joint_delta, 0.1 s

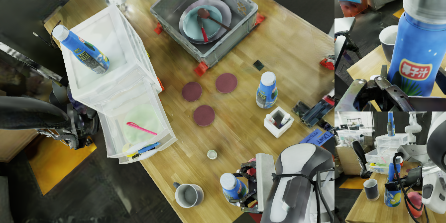R joints -43 33 8 -107 33 93 41, 460 -131 173, -14 84 -52, 98 5 -19, 67. Camera 467 -203 979, 26 35 -90, 11 -94 -33

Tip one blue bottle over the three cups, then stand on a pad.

R498485532472546540430460
